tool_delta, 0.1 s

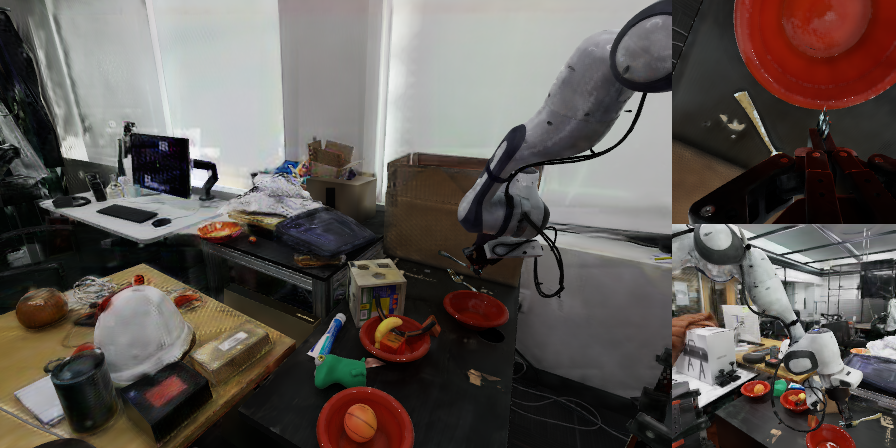R 425 464 857, -1 95 30, -100 1 -6, 3. Camera 604, 0 35 94, 100 -1 0

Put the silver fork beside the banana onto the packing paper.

R476491543500500503497
